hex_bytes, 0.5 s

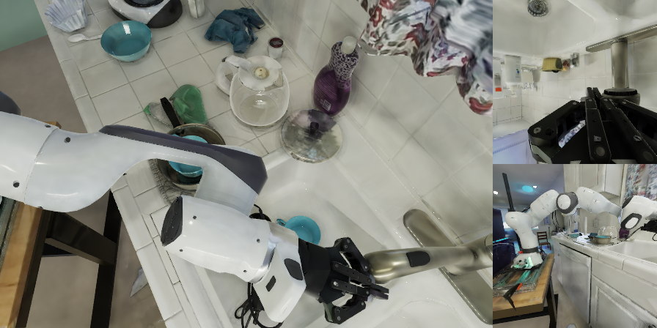R 209 535 43, 90 38 -23, 26 -2 97, 0. Camera 896, 0 89 45, 100 0 0

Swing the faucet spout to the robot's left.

808B5E7E972D7FD7AFFF4
